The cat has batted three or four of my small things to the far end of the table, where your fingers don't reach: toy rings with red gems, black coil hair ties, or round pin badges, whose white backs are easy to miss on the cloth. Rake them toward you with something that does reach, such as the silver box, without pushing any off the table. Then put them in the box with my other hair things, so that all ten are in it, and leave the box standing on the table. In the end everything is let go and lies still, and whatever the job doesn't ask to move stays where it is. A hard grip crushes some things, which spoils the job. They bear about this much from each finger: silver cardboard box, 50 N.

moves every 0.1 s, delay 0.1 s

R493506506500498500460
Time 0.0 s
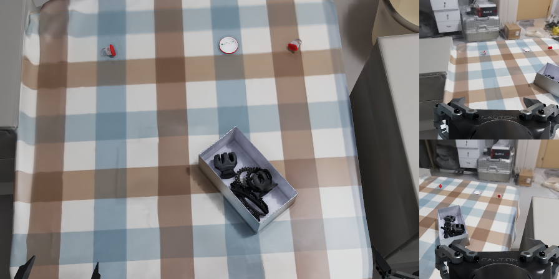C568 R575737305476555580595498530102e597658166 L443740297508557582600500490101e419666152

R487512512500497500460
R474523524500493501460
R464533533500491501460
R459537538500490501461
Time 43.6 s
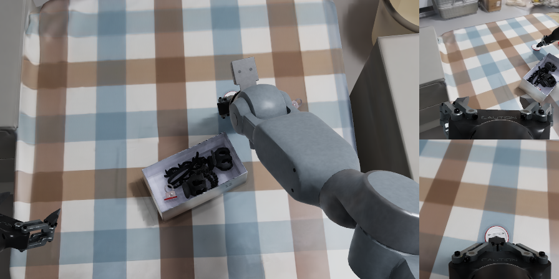C568 R511792389490586549598499520000e553674288 L428737318522575563595498469090e359626223

hold
R501493500
R501486499
R499470497
R496457494
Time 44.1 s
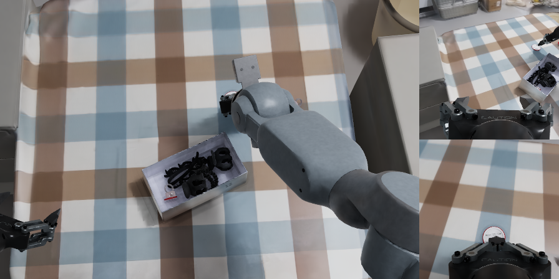C568 R513787388492587549598498519000e560673287 L428737318522575563595498469090e359626223

R494455494e539488501
R492460493e531487502
R494476496
R495490500
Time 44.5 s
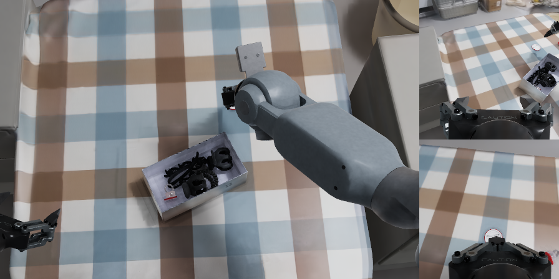C568 R513773386491586550598499519000e572671287 L428737318522575563595498469090e359626223

R497498500
hold
hold
R499508498500500500540
R499518495500500500540
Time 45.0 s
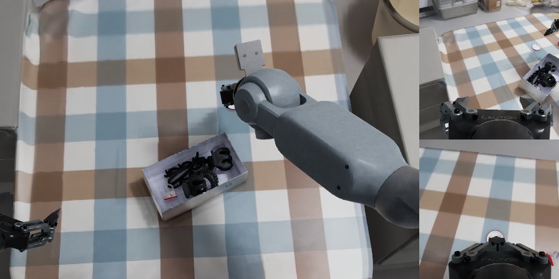C568 R512773386491586550598499519007e572671286 L428737318522575563595498469090e359626223

R500526491499499500540
R502530490499499500540
R502518495500500499540
R501508497500500499537
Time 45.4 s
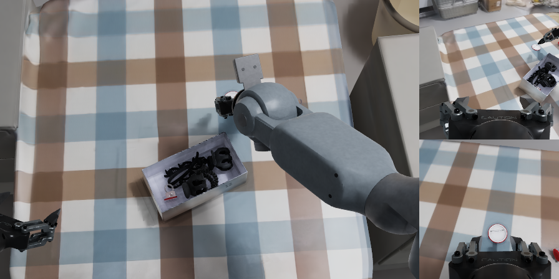C568 R512782383490587549598499520066e570673286 L428737318522575563595498469090e359626223

R500500500500500500521
R500500501500500500509
hold
hold
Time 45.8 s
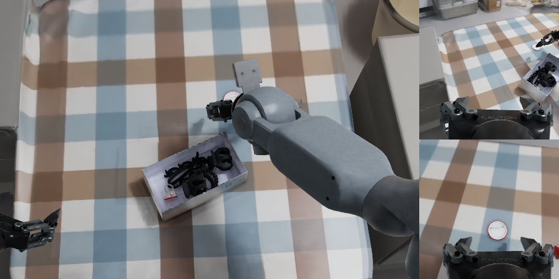C568 R512782383491586549598499520087e568673286 L428737318522575563595498469090e359626223

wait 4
R500508505
R499517510
R501521512
R504522513
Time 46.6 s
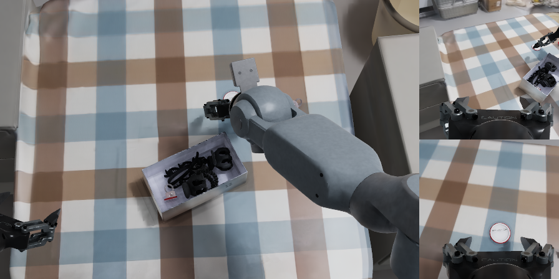C568 R510787386489586549598500521087e561673287 L428737318522575563595498469090e359626223

R506517511
R507513508
R506507505500501499460
R505502502500501499460
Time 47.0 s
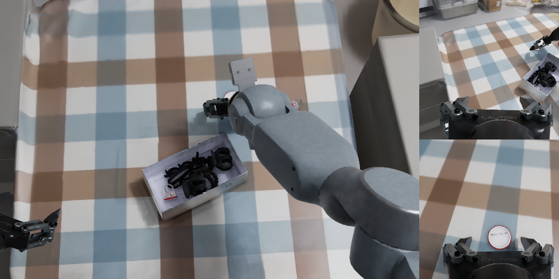C568 R510793389490587549598500521078e552674289 L428737318522575563595498469090e359626223

R502500501500500500460
R501500500500500500460
R501500500500500500460
R502500500500500500460
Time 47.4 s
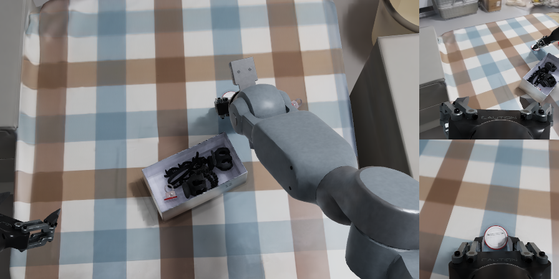C568 R511793389490587549598500521042e551673289 L428737318522575563595498469090e359626223

R502500500500500500460
R501500500500500500460
R499493499
R499486498
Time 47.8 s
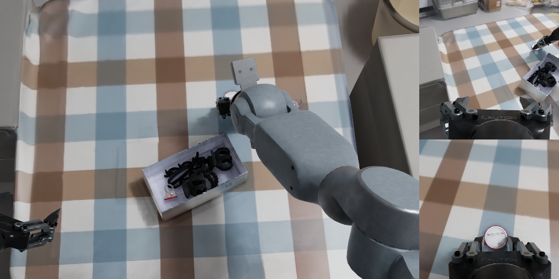C568 R511792389490587549598499521042e555673289 L428737318522575563595498469090e359626223

R499470496
R497458494
R494456494
R492459494
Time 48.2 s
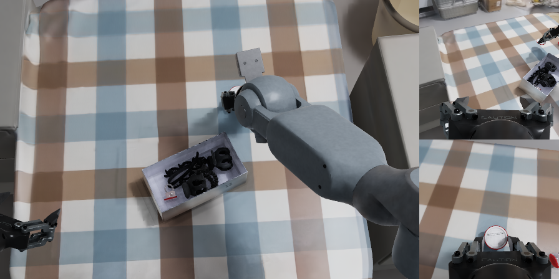C568 R514779387492587549598498520042e567671288 L428737318522575563595498469090e359626223

R493476496
R496491499e506494503
Re501495504
R502499501
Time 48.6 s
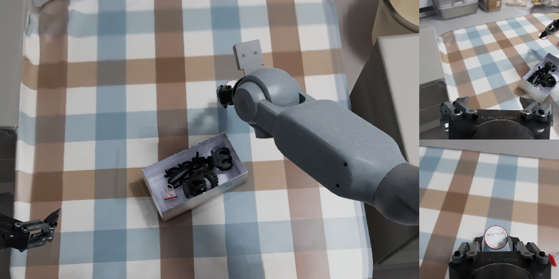C568 R511773386490587549598500521042e572669288 L428737318522575563595498469090e359626223

R501499502
hold
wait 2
R497499495500497500490
R493499490500493500490
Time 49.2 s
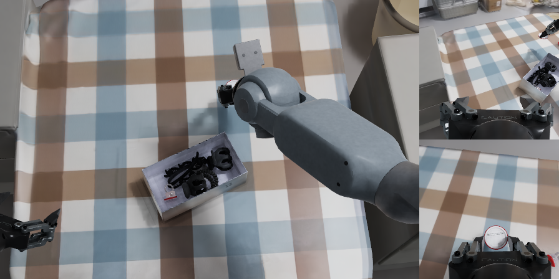C568 R511773386489586549598499522042e574668288 L428737318522575563595498469090e359626223

R485499479500484500490
R478498470500477500490
R476498465500475500490e518481507
R474498464500474500490e514479510
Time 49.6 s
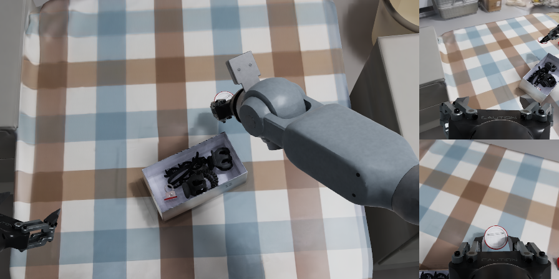C568 R504772376476586544588500548042e579665289 L428737318522575563595498469090e359626223

R475497465500474499490
R476497464500474500490
R476498464500474500490
R478499465499475499490
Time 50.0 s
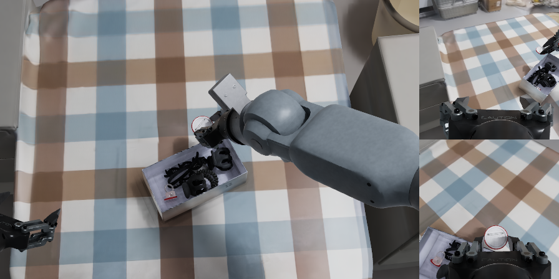C568 R494771362462586533564499577042e582658292 L428737318522575563595498469090e359626223

R476498465499475500490
R475497465500474500490
R476498464500474500490
R476498464500475500490
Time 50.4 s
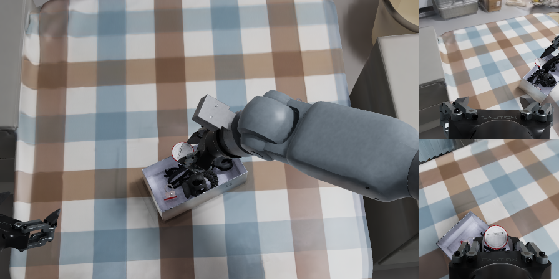C568 R484770349452586516531499595042e579653296 L428737318522575563595498469090e359626223

R482510473500481500490
R488522481500486500490
R498528490499494499490
R503527495
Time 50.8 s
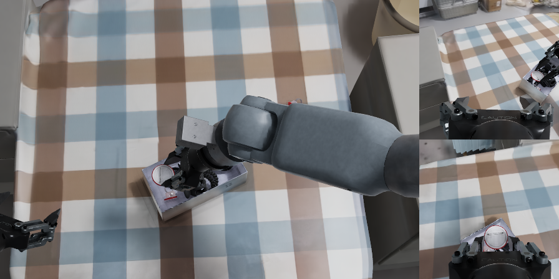C568 R477776341449586506510499599042e573653298 L428737318522575563595498469090e359626223

R503516498
R502507498
R500502499500499499514
R500501498500499500511
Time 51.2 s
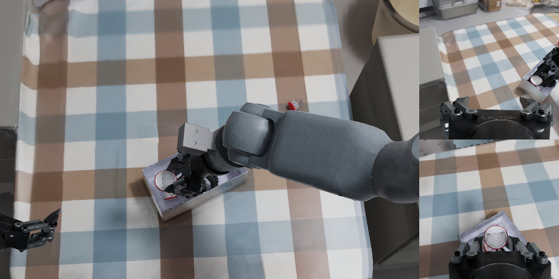C568 R478780341450586506511499599043e571656298 L428737318522575563595498469090e359626223

R500501497500500500508
R501501498
hold
hold
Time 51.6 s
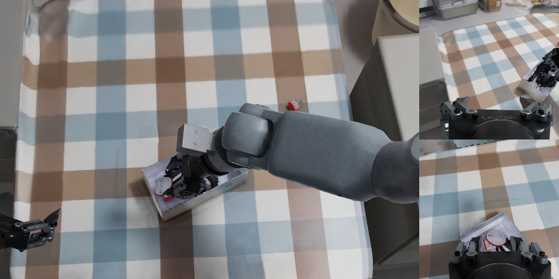C568 R478780341450586506511499599051e571656298 L428737318522575563595498469090e359626223

hold
R500492499
R500484499
R499478502
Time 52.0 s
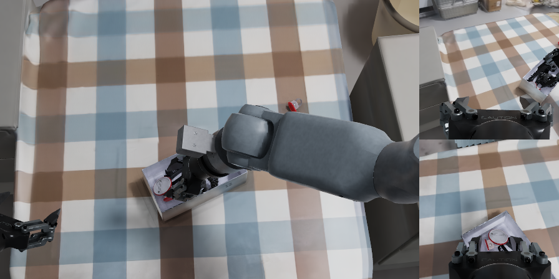C568 R478778339451587506511500599051e572655298 L428737318522575563595498469090e359626223

R498477503
R498486502e507497499
R498494502e503502498
hold
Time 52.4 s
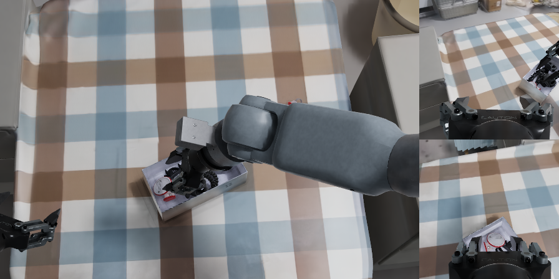C568 R478772341450586507511499599051e575652298 L428737318522575563595498469090e359626223

hold
hold
hold
R507499504499503500510
R513499508499507500510
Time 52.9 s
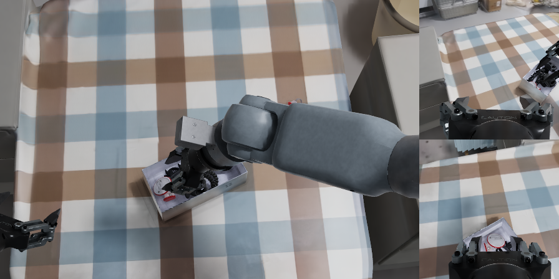C568 R478772341450586507512499599054e577653297 L428737318522575563595498469090e359626223

R526499517500516500507
R534498522500522500500
R539497524499525499500
R538496525499525500500
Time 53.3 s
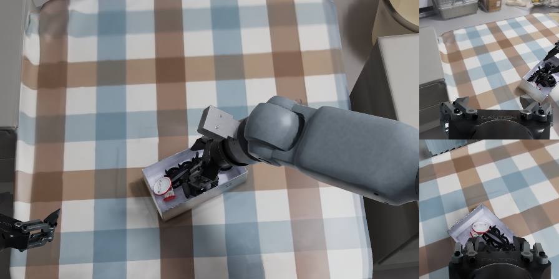C568 R493771349455587520540500591061e585654293 L428737318522575563595498469090e359626223

R537496525500525500500
R540498525500525499500
R538500524500525500500
R539503525500526500500
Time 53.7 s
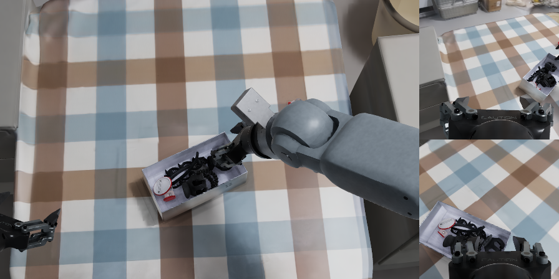C568 R509770360466587535571500570061e593657286 L428737318522575563595498469090e359626223

R541509525499526500500
R541512526499525500500
R544514528500526499500
R543515527500526499500
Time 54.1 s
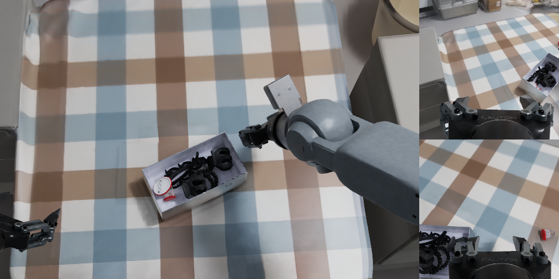C568 R526774369481588544592500539061e593662282 L428737318522575563595498469090e359626223

R540515526500525500500
R542514527500526499500
R534511520499520499500e487506504
R523508514499514500500e490503505
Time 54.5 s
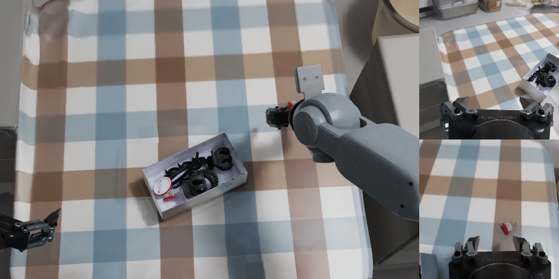C568 R540780377496588547600501507061e590666281 L428737318522575563595498469090e359626223

R514503509500507499500
R505499505
R500498503
R499498503
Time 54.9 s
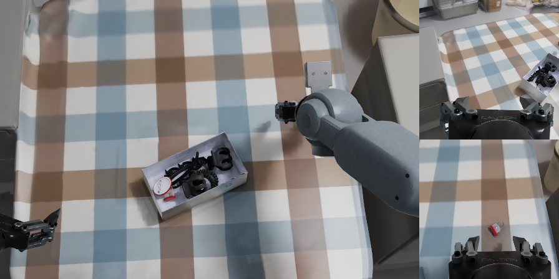C568 R543781379500589546600500501061e588667282 L428737318522575563595498469090e359626223

R499498502
R500498502
R500499502
hold
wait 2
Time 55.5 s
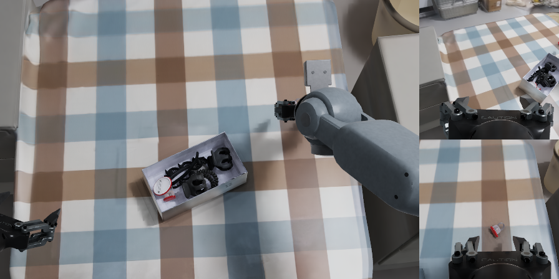C568 R543781380500588547600500501061e586667283 L428737318522575563595498469090e359626223

hold
R500508506
R501517512
R502522514
R506523513
R506518510
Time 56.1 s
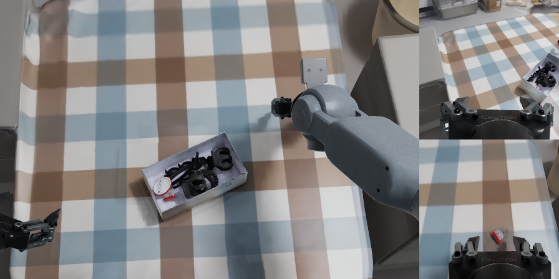C568 R542788385499588547600500501061e579669285 L428737318522575563595498469090e359626223

R506513507
R504507504500500499460
R502503501500500499460
R501500500500499500460
